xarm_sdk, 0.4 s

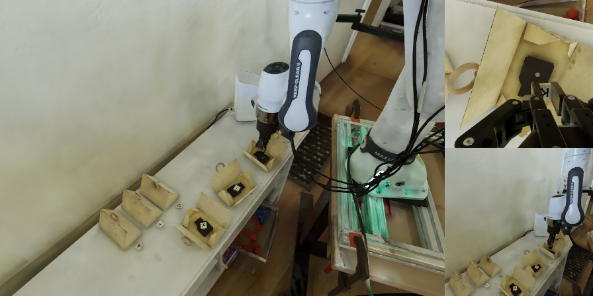R 333 -68 57, 0 0 -100, 15 99 0, 17. Camera 298 571 764, 19 -64 -75, -96 -29 0
arm.set_servo_cartesian([333.3, -68.2, 57.1, -179.9, 0.1, 171.1])
arm.set_gripper_position(164)

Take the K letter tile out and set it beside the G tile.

arm.set_servo_cartesian([370.4, -24.0, 116.3, -180.1, -0.2, 172.9])
arm.set_gripper_position(0)
